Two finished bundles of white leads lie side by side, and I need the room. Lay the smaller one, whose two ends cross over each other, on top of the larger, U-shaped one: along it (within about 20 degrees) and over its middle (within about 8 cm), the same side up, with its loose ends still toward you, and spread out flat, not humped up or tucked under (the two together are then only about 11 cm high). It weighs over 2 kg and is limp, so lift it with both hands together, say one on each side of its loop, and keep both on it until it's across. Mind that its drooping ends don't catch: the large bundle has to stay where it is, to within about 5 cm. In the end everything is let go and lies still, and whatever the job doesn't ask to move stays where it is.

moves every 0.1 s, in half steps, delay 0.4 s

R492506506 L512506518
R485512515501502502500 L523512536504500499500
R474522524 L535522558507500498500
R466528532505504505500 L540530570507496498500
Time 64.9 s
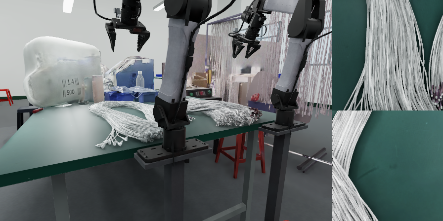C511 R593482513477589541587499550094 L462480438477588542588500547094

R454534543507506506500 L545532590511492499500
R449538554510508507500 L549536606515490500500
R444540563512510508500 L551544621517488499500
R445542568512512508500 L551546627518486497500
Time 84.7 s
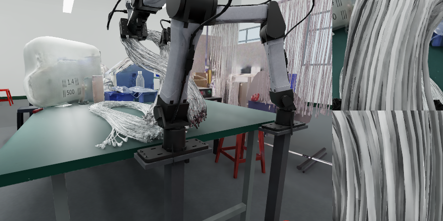C511 R496473498449536578586516549074 L457468475459535584590501543056

R450560558497514510490 L470536568516514488490
R450566557497512510490 L472542569516512488490
R451568555497512510490 L472544567516514488490
R447574560497514510490 L466552574516514486490
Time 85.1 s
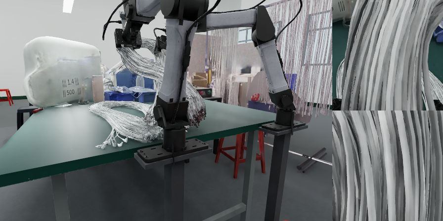C511 R490480505451539578587514548074 L450476481461538584590499543056

R454568553497512510490 L474544563516514486490
R457574550495512509490 L476550562515514485490
R458578551496512507490 L479554560513514485490
R457586556496514507490 L475564564513514485490
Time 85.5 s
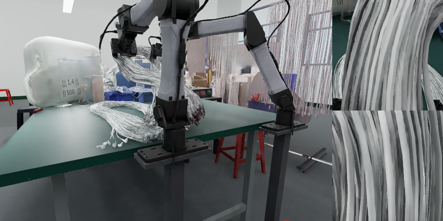C511 R484488511452541578587513547074 L444484488462539584590498543056

R464580546496514505490 L482556555511514484490
R467588543496514505490 L486562550507514481490
R470586546496514507490 L486560550509514482490
R469586551495514509490 L483556558512514487490
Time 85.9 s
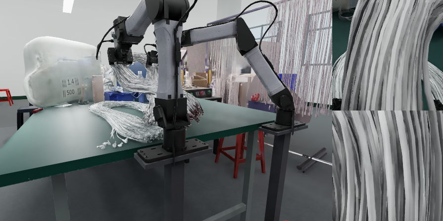C511 R479496517453543577588513546074 L439493494462539584590497543056

R471580544495512509490 L489548553510514486490
R469594541491512508490 L490560551509514484490
R472602540491512508490 L491570547507514483490
R473614542490514507490 L488582549505514483490
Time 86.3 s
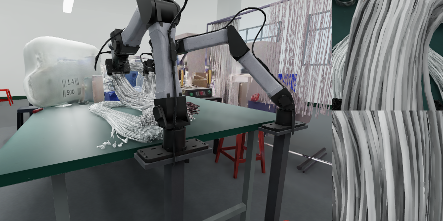C511 R475506521455546577588510546074 L435504499463543582590495543056

R478606533490514507490 L496574545505516483490
R481604530490514507490 L499570539503514482490
R488596528490514507490 L505562535503514482490
R492592527490514507490 L507558533505516483490
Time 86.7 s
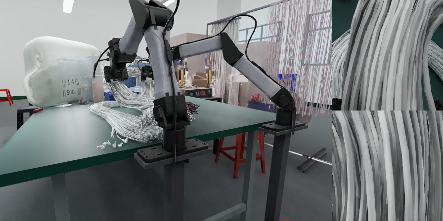C511 R472514526456548576589509546074 L431513503463544582590494543056

R493586523489514509490 L508554531505516483490
R494582521489516509490 L510548530507516483490
R496576522491516510490 L513542529507516483490
R498572520491516508490 L513538529507516483490
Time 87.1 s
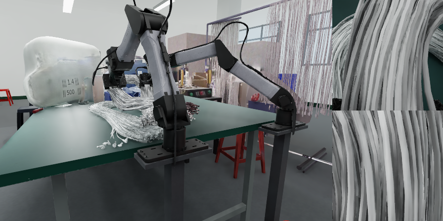C511 R469523528457550575589508546074 L429521506464548580590494544056

R501570519491516510490 L515536527507516483490
R500572521491516508490 L515538527507516483490
R501574519491516508490 L515538527509516484490
R501572519491518508490 L515534527509516484490
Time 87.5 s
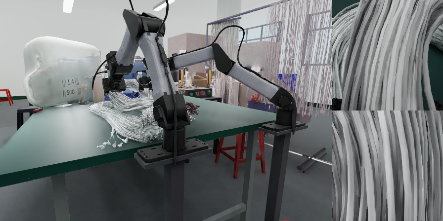C511 R468527530457552574589508546074 L428525507464549580589493544056

R503566518491518508490 L518530526508516486490
R504562516491518508490 L518524524508516486490
R506560514493518510490 L519520522508516486490
R506560514493518510490 L517520521510516486490
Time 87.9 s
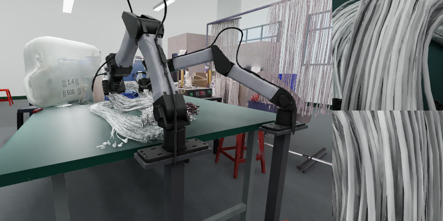C511 R468529530457552573588508546074 L427528508465550579589493544056

R506560514493518510490 L519518522510516486490
R506558514493518510490 L519518522510516486490
R507554512493518509490 L521518523510516486490
R510546509491516508490 L523512523510518486490
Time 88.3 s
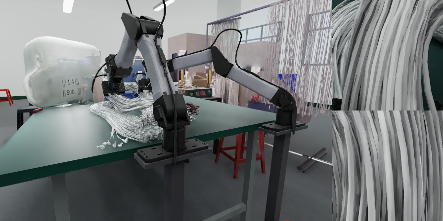C511 R468529531457553573588508546074 L427529508465550579589493545056

R512538508491516508490 L522508525512518487490
R512534508492516506490 L523506523512520487490
R511532505492514506490 L524506524512520487490
R511532505495514505490 L524506526512520487490
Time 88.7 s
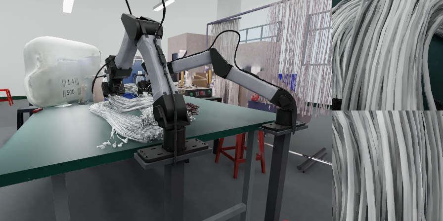C511 R467532531456552573588509546073 L426530507464551578588493546056

R512528503495514505490 L526506526512520487490
R513526504495512503490 L524504526512520487490
R513524506495512503490 L524502526512520487490
R515524506495512503490 L524504526512520487490
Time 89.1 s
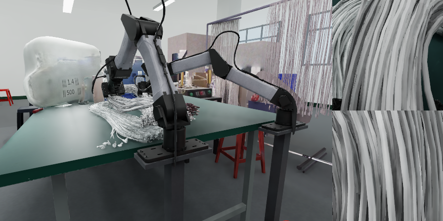C511 R466533531457552573589511545073 L426530507463551578588493546056

R513522504495512503490 L524502526512520487490
R513522504496512501490 L524502526512520487490
R513520504498510501490 L524502526512520487490
R513518506498510499490 L524504526512520487490
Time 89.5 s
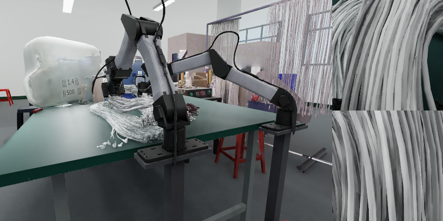C511 R466534531457552573589512544073 L426531507463551578588493546056

R512518503499508498490 L524502526512520487490
R512514503497506497490 L524502526512520487490
R510514503497504495490 L524502526512520487490
R512512503497502495490 L524502526512520487490
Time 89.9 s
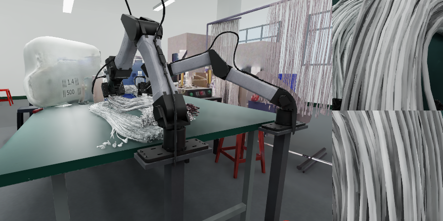C511 R466535531457552574590514542073 L426531507463552577588493546056

R510512503500502494490 L524502526512520487490
R510510503500502494490 L524502526512520487490
R510510503500502494490 L524502526512520487490
R506522502500498494490 L517516520509514490490
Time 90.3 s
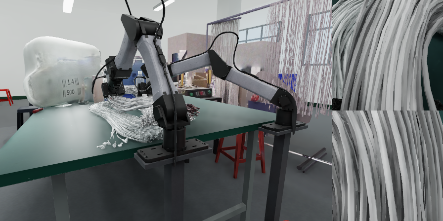C511 R466535531458552574590516540072 L426531507463552577588493546056

R502532499502494492490 L511530513506510493490
R501536498502494492490 L508534509506510493490
R499538496500494492490 L503538505508510494490
R501534496501494490523 L509536507509512492540
R501534496499494489523 L510540507509512492540
R501532496499494489520 L510540507507512491532
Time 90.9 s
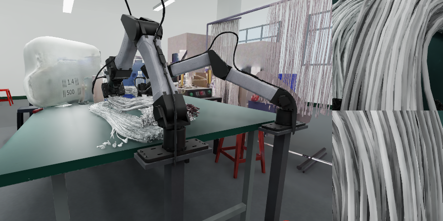C511 R466536531457551575590517540072 L426532507463552577588493547056

R489518487499482489500 L514566494496510486500
R488484469499474487500 L522562475488510482500
R491464458500472485500 L526550460487510482500
R500432442499470483500 L534526441485510481500
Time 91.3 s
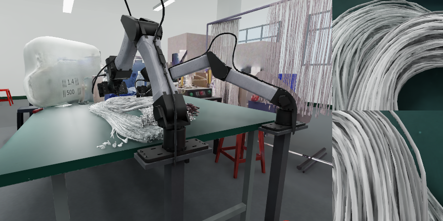C511 R469541533464550579593518532093 L425526510462543582589493545093

R506402427498470479500 L537506429483508480500
R516378423500470479500 L540502426481508478500
R517364420499468481500 L544514425477510477500
R509360417498466487500 L545542432472510473500
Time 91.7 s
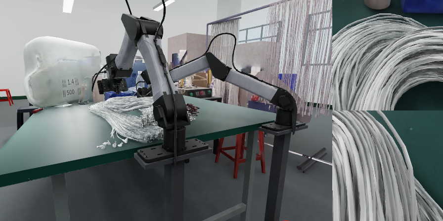C511 R470541532464548580593521529094 L426521508461540583589494544093

R504364420499464489500 L543562435469510470500
R503382426497464489500 L539578445468510468500
R505400431496464486500 L536582448468510468500
R497426439496464486500 L530598461469508470500
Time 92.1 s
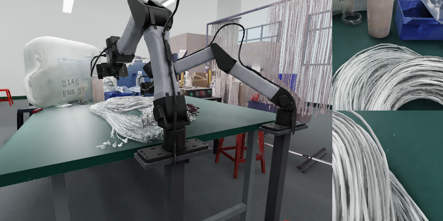C511 R476529528469550581595516527094 L429500500460533585589495544093

R491442443496464486500 L525608472469508470500
R486452446496464486500 L521616479471508471500
R484454448496464486500 L520620483471508471500
R482452447498464487500 L517614484472508473500
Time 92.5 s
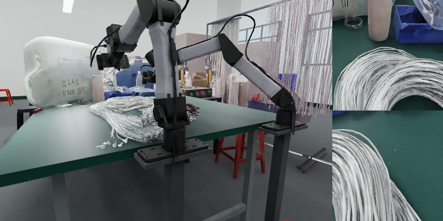C511 R479518525468549581595518527094 L432493495460535585590495544093

R479450448497462489500 L517612484474508474500
R478450452498464491500 L515604485476508476500
R479456463498466493500 L511586491481506480500
R480474476498472493500 L507562498485504485500
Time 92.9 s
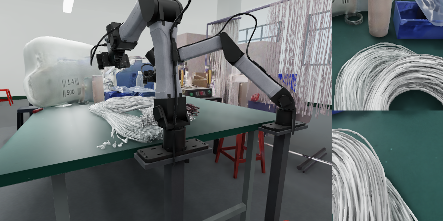C511 R480519524469550581595516526094 L433495494461537584590494544093

R484498485496478491500 L506538500492502491500
R484518489496482491500 L502514501
R488518492496488493500
R490514497499492496500 L498496501
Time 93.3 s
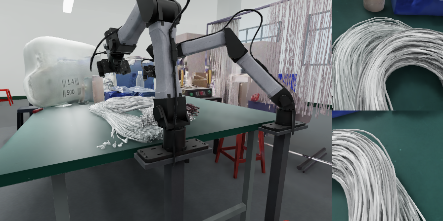C511 R479510520462549579593516534094 L434506492468548582590490542093

R496510501 L498496501
R497508503 L498496501
R499508504 L498496501
R499508504 L498496501
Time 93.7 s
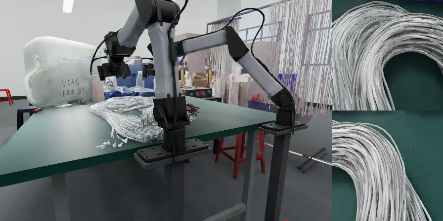C511 R478511518459552575590513541094 L435508492469550581590489542093

R499506504 L498496501
R499506504 L498496501
R499506504 L498496501
R499506504 L498496501
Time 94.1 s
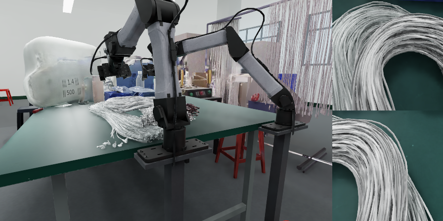C511 R478511517458553574590512542094 L435508492469550581590489542093

R499506504 L498496501
R499504504 L498496501
R499502504 L498496501
R499502504 L498496501
R499502504 L498496501
R499504502
R499504502
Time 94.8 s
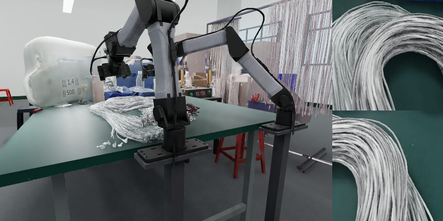C511 R477512517458552574590512542094 L435508492469550581590489542093

R499504502
R501504502
hold
hold
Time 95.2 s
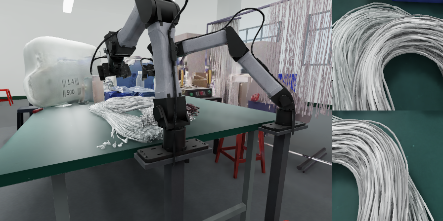C511 R477512518458552574590513542094 L435508492469550581590489542093

hold
hold
hold
hold
hold
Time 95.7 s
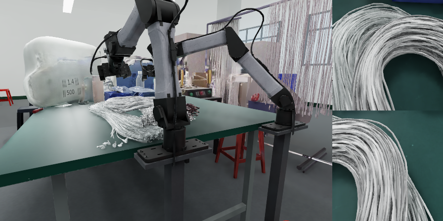C511 R477512518458552575590512542094 L435508492469550581590489542093

hold
hold
hold
hold
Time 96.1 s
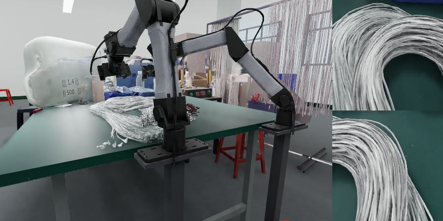C511 R477512518458552575590513542094 L435508492469550581590489542093

done
